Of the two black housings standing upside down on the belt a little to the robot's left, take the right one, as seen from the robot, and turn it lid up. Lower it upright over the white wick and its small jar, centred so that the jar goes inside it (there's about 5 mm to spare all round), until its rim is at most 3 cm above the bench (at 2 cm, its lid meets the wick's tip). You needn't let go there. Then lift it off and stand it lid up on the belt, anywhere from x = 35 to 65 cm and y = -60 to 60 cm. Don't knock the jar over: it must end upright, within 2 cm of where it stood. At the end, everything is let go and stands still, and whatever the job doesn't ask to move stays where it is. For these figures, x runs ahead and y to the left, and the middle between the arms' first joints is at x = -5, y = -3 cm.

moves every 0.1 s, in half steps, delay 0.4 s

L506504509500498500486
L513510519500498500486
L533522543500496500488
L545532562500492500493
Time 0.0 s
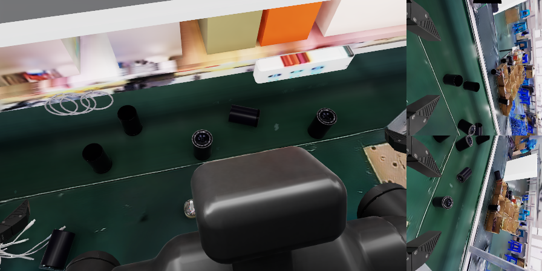C561 R613651348459558570585496553108e614665248 L393655303514560579598501481108e426657198

L564538581500492498500
L570542591500492498500
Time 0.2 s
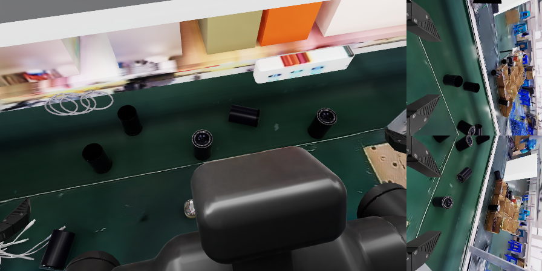C561 R613651348459558570585496553108e614665248 L394656305513560579598501482101e426658199

L575542596500494498500
L577544596500494498500
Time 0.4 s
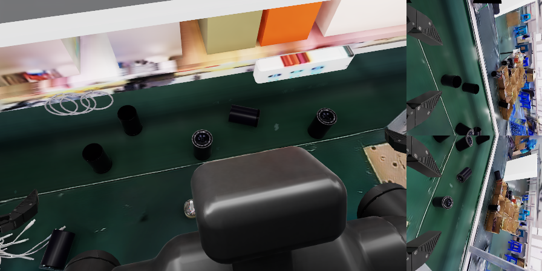C561 R613651348459558570585496553108e614665248 L396659309511560579599501486094e426660201

L577544596500492498500e515544584
L580542595500492498500e517534572
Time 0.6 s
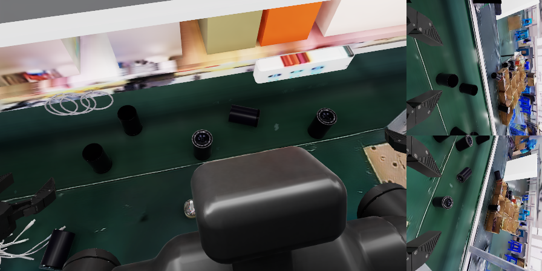C561 R613651348459558570585496553108e614665248 L403664319506560579600501491094e426666209

L574542593498492498500
L568548592494490497500
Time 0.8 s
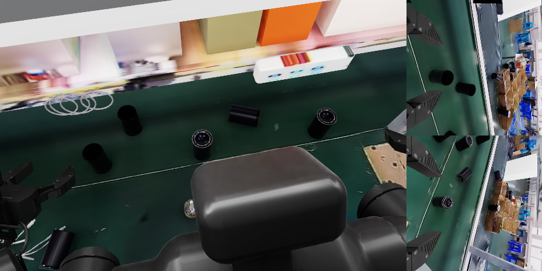C561 R613651348459558570585496553108e614665248 L409669329503561579600501495094e427671217

L568550594488490498500
L571552599484490497500e490508616
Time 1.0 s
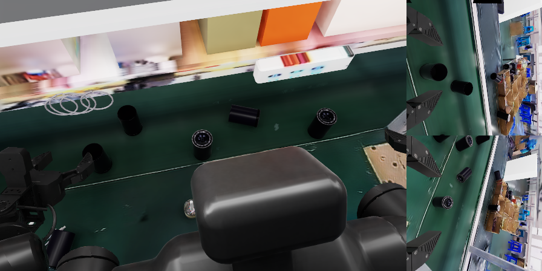C561 R613651348459558570585496553108e614665248 L417674339500560580600501499094e428674225

L566550594484490499500e506508617
L565546588484492499500e526508611
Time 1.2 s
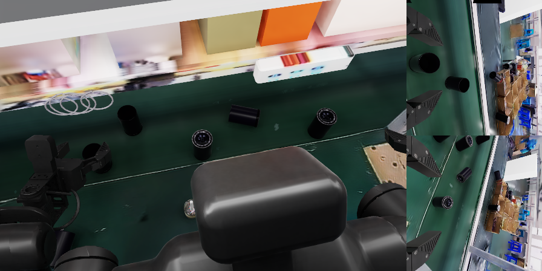C561 R613651348459558570585496553108e614665248 L422677345498561579600500502094e428676230

L552528559491498496500
L530516536494498497500
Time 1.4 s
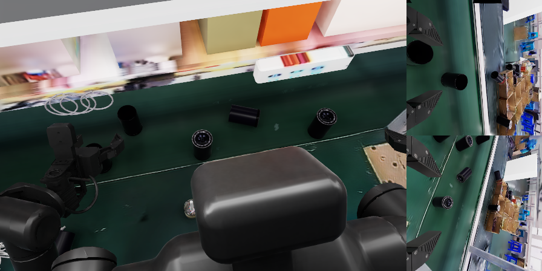C561 R613651348459558570585496553108e614665248 L428681353496564577600500506094e427677239

L509508516
L505504505e486494499
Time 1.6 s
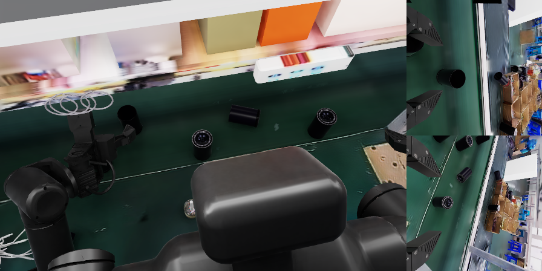C561 R613651348459558570585496553108e614665248 L435687364492569572599501511094e429678252

Le479494492
L498506498
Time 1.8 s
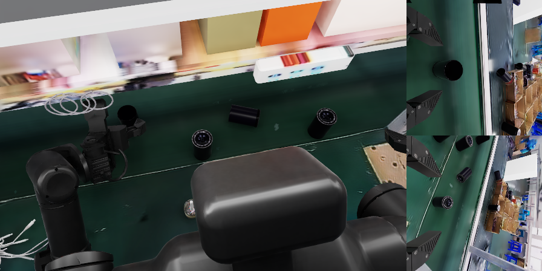C561 R613651348459558570585496553108e614665248 L438689367492570571599500511094e431678257

hold
hold
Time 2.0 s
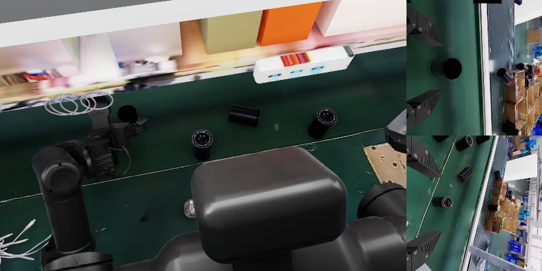C561 R613651348459558570585496553108e614665248 L439689369492570571599499512094e431678258

hold
hold
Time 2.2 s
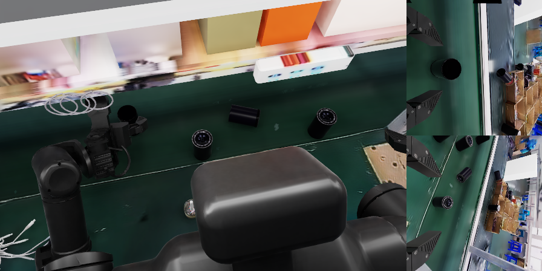C561 R613651348459558570585496553108e614665248 L439689369492571570599500511094e430677258

hold
hold
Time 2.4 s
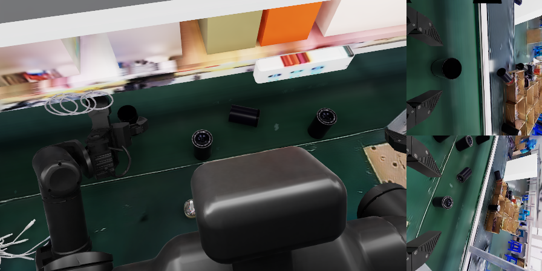C561 R613651348459558570585496553108e614665248 L439689369492571570599500512094e430677258

L500508510
L498518520
L499538536e456480494
L501550549e451476501
L500554543
L505544538
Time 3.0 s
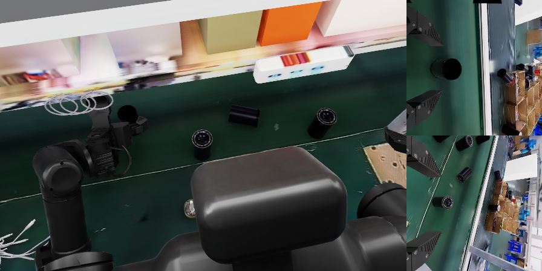C561 R613651348459558570585496553108e614665248 L438691370492571570599500512094e429677257

L501526525500502500488
L501514515500502500488
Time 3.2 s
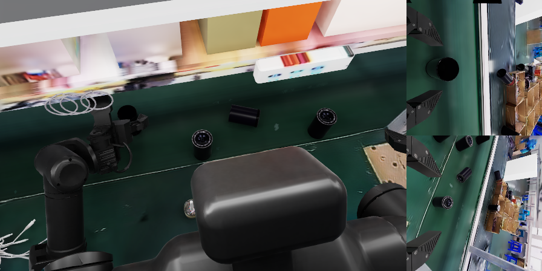C561 R613651348459558570585496553108e614665248 L438694375492570571599499512094e425675257

L500504508500500500460
L501500504500500500460
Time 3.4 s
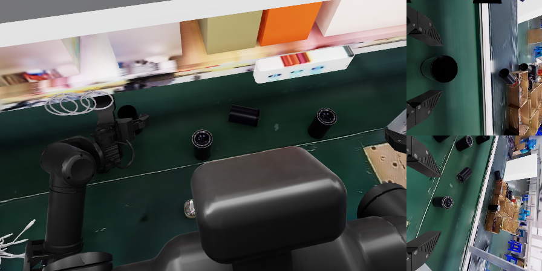C561 R613651348459558570585496553108e614665248 L438701380492571570599500512094e422674258

L502498502500500500460
L500498500500500500469
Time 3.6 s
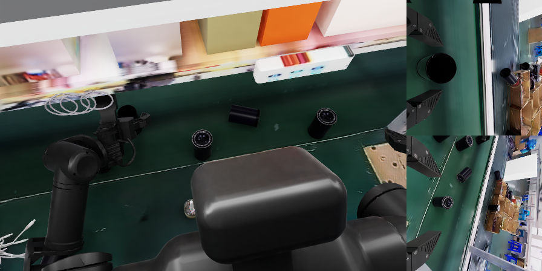C561 R613651348459558570585496553108e614665248 L438703381492571570599500511086e422673259

L500498500500500500470
L500500500500500500470
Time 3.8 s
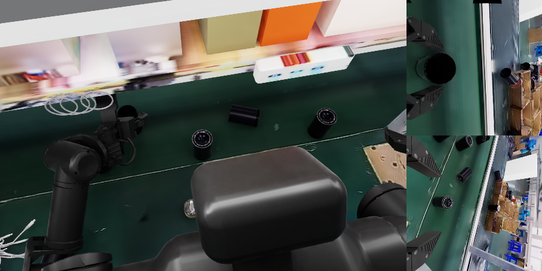C561 R613651348459558570585496553108e614665248 L438703381492571570599500512060e422673259

R490502498497498504486 L500488500
R480502496495496507486 L502476500
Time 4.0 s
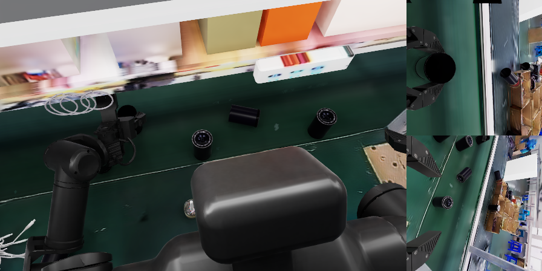C561 R613651348459558570585496553108e614665248 L438703381492571570599500512061e422673259

R456504494491490517488 L506456499504498489490
R438506492487488524494 L511442496508496479490
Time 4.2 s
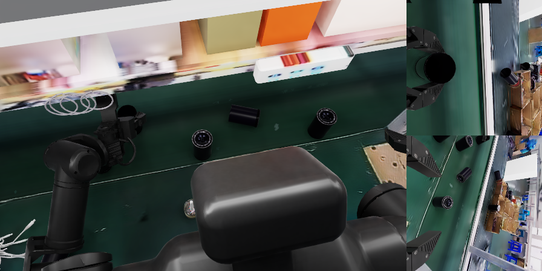C561 R613651348459558570585496553108e614665248 L438703381492571570599500512061e422673260

R416510490481484533500e527486517 L510440488512494470490e503506476
R399510487476478540500e526486521 L517444483514494460490e505510462
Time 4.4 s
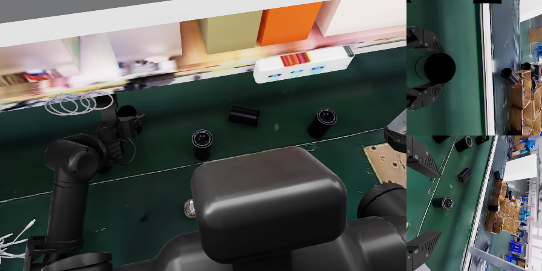C561 R612651347456559568584500554100e615665249 L438702381492572569599500512061e423673260

R397512485474478542500 L516454479513492456490
R394512488474480542500 L521456477513490452490
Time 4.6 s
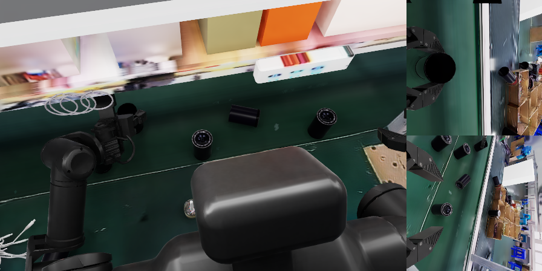C561 R608651346451558565582507556095e616664250 L439698381496571570599494512061e423674260

R379508485469486545500 L521456477513490452490
R354506485464486550500e533470508 L521456477514492450490
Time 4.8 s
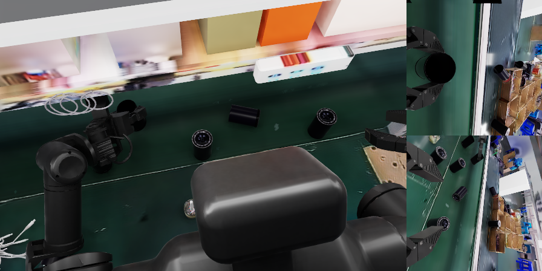C561 R595653345435554554574526562094e619663252 L442690379505567574596477513061e425675257

R333500489460494549500e541456498 L521456477514492450490
R316494494456502549500e552438485 L519458477513490452490
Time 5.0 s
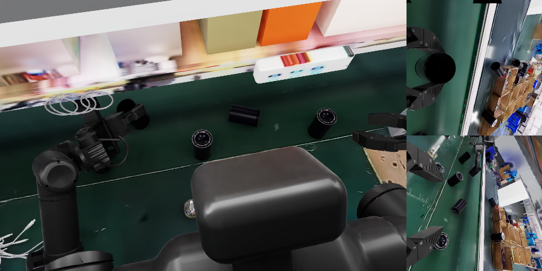C561 R588654345428550548568536564094e622660252 L444686377515562577591460515061e428677253

R310492503449516543500e558428486 L523458478513490452490e529506442
R311500509442526538500e555434502 L523458476513492452490e520500437
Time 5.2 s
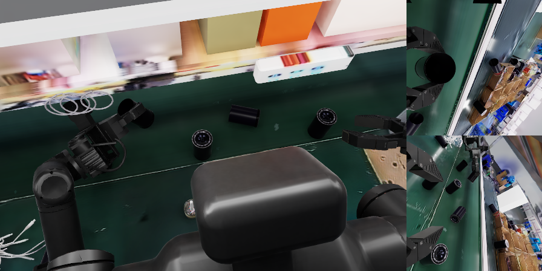C561 R582656345424547544564544564094e624659252 L447682375521557580584448515061e431679249

R315510512436530535500e542454524 L526462472513494452490
R322522505439528529500e524484547 L525460474513492452490
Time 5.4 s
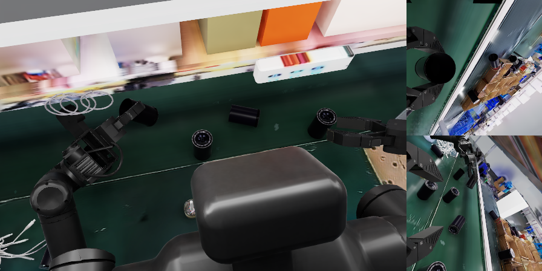C561 R568655345417541538556555562094e627655252 L450677372530546584569429514061e437681244

R336524497454520530500 L523458476513492452490e537496446
R351510500472514531500 L523454476513492452490e527492442
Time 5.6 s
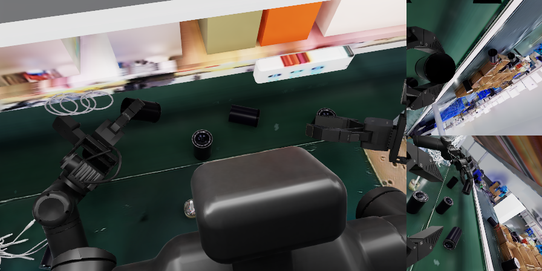C561 R557653347415536539553563557094e630652252 L451673371533538586558420513061e440681240

R361504512481514537500 L525466476510494457490
R361502514484514544500 L526466481509496461490
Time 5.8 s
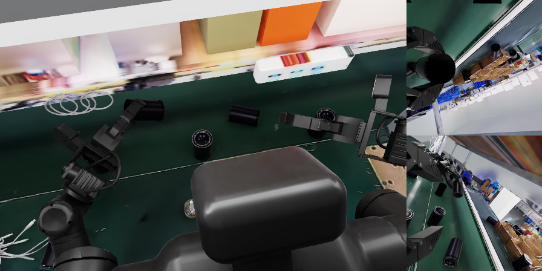C561 R537654351417535544550581531094e633649256 L455668368538525589539408509061e445682233

R364504517486514544500 L517474487507496473490e506490467
R368504520486516544500 L510482490505496483490e480488468
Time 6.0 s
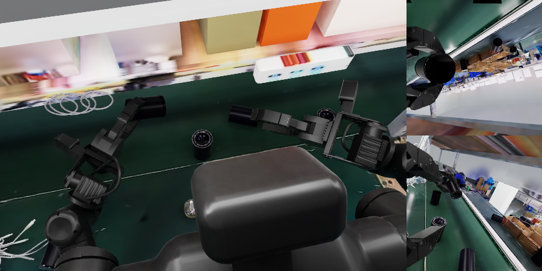C561 R523656352417531546543588518094e630654260 L456664366538514591522403506061e449681228

R389502516489514539500 L510492492503500494490
R408504511490510531500 L507494497
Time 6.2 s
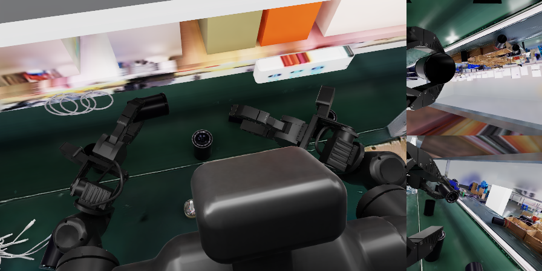C561 R509657355416521550531594511094e621663262 L459661364538505592507400503061e453681224

R441504509492508521500 L502494500e461490489
R460502505495504513500 L500494500e450486486
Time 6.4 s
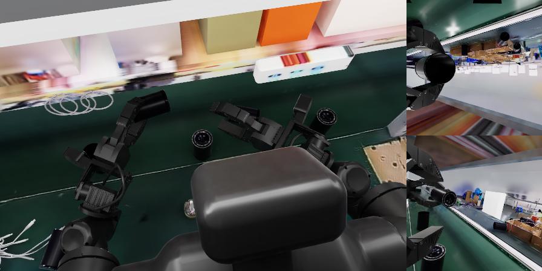C561 R497657357417511555517598506094e608671261 L459659363536501593501400501061e453680222

R483500505499502506500e503502517 L505496497
R493502503e515498519 L505496497
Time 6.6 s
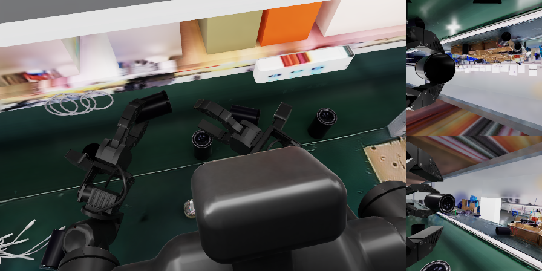C561 R490658358418505557508600503094e599675259 L460659362537501593500400501061e451679220

hold
hold
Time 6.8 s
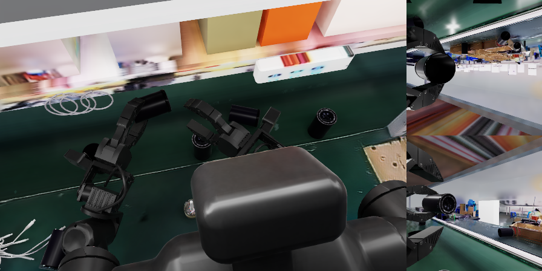C561 R483658359419500559501600501094e592677258 L459659363537501593501400500061e448679220

hold
hold
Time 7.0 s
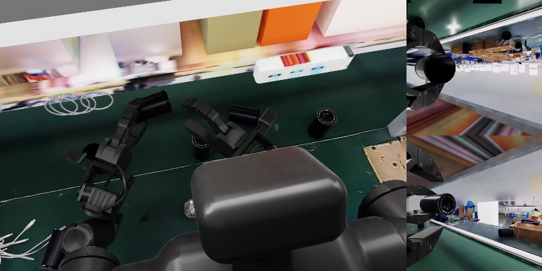C561 R483658360420500559500600500094e593678259 L460658362537500593500400500061e447678219

hold
hold
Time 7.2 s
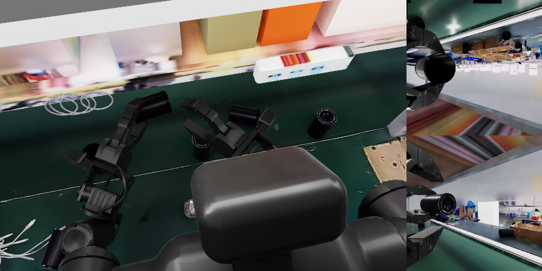C561 R483658359419500559500600500094e593677260 L460658362537500593501400500061e446678219

hold
hold
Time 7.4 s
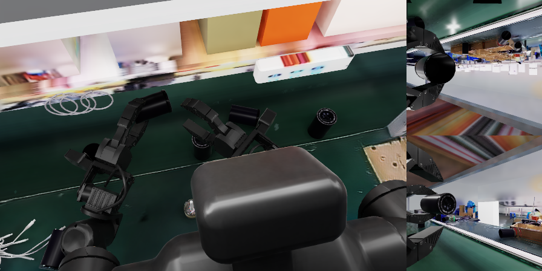C561 R483658359419500559500600500094e593677260 L460658362537500593501400500061e446678219

R491500506
R481500513
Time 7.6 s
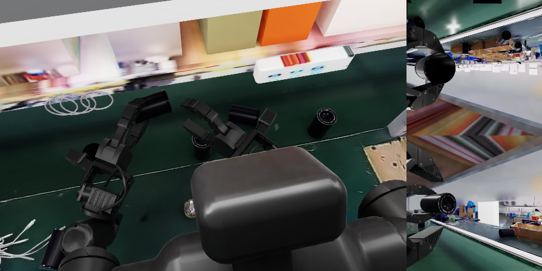C561 R483658359419500559500600500094e593678260 L460658362537500593501400500061e446678219

R463498525
R450496537e472510564
R451494535e481506568
R456496526
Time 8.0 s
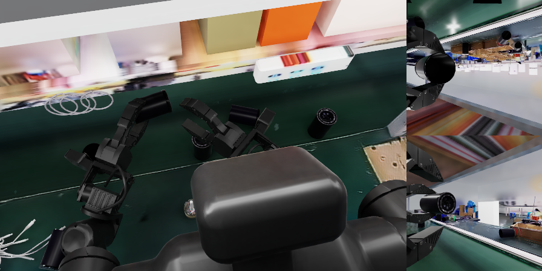C561 R481658361419500559500600500094e591678262 L460658362537500593501400500061e445678219

R471498515500500500488
R484496511500500502488
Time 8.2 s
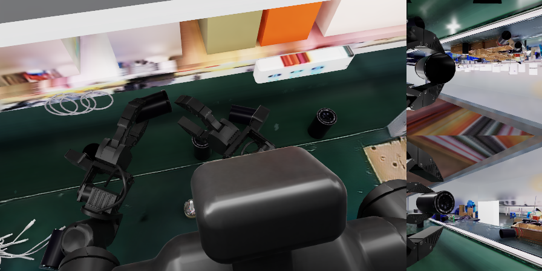C561 R478659363420500559500600500094e589679265 L460658362537500593501400500061e445678219

R493498505500500500460e516494532
R498500502500500500460e526494535
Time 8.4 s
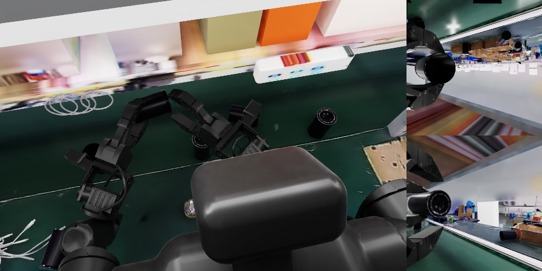C561 R472658367419500559500600500094e586680271 L460658362537500593501400500061e445678219

R496498497502498500460
R495498495500498500469
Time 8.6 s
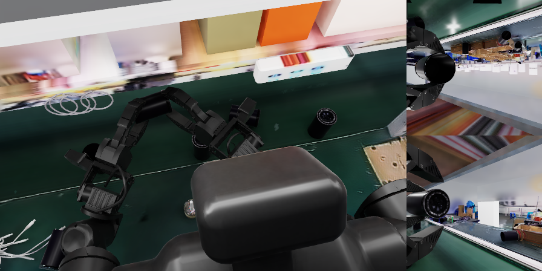C561 R471658368420500560500600500089e585680273 L460658362537500593501400500061e445678219

R497498495500498500469
R497498495500498500469
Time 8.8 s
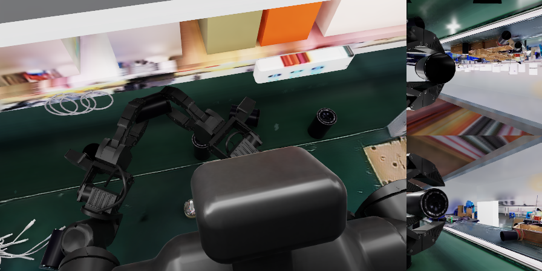C561 R470658369420500560500600500062e587679276 L460658362537500593501400500061e445678219

R497498495
R496498497
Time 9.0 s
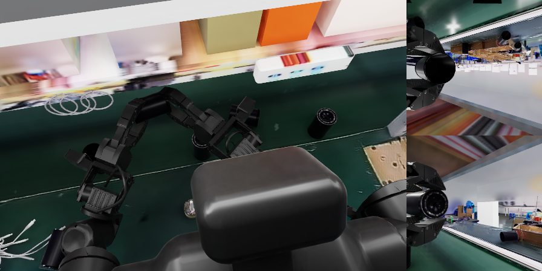C561 R470658369420499560500600500062e588679278 L460658362537500593500400500061e445678219

R496498497
R498500498
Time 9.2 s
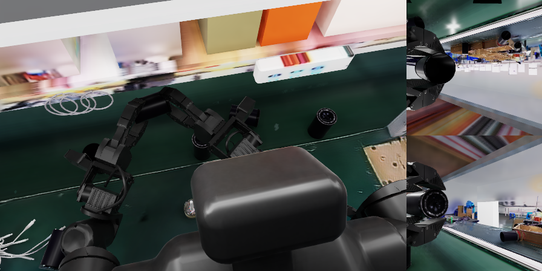C561 R470658369420500560500600500062e588679278 L460658362537500593500400500061e445678219

hold
L502500500500500500540
L502500500500500500540
L494500489500500500536e465484481
R505498505 L488500479500500500520e457476469
R505498505e515494519 L481508450496504501506
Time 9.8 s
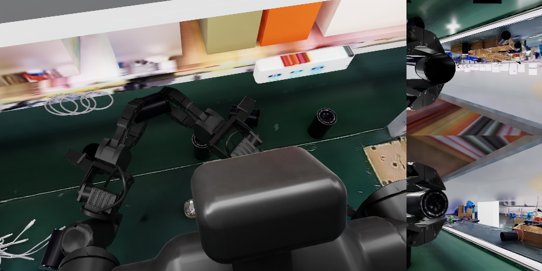C561 R470658369419500559500600500062e588679278 L460658362537500593500400500062e445678219

R503498505e516494521 L469508429496506501500
R500498492505498497490 L459514407493512507500
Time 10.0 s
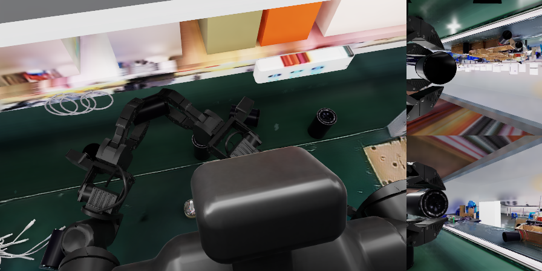C561 R469658368419500558500600500062e588679278 L460657362537499593500400499094e443677217

R503500486509496496490 L455518396488520510500
R508504469521488488490 L450524391485526515500e419396432
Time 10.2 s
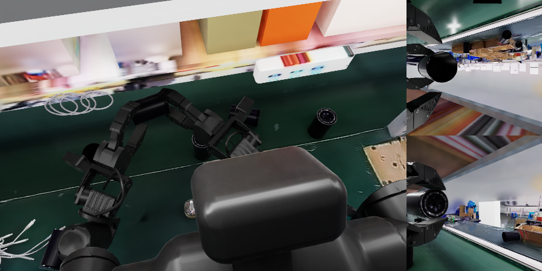C561 R470658369420500559499600500062e589679279 L459657357539500592500400500100e439673213

R513508456528482481490 L448528390483530517500
R517510444535476476490 L448530390481530517500
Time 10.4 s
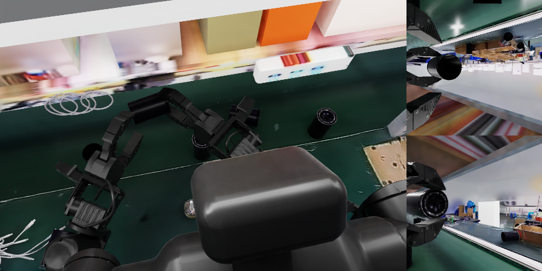C561 R470658368419499559500600501062e590678280 L456658348544501590501400501100e434667205

R518508436540474473490 L445528392483530515500
R520508437542472471490 L445526392483530515500
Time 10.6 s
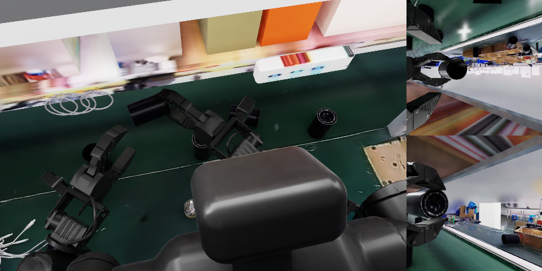C561 R470658366418498557502600506062e592678280 L454658339551505586504400504100e429660200

R519504434542472471490 L443524393483530515500
R520504437544474472490 L449520405485528513500
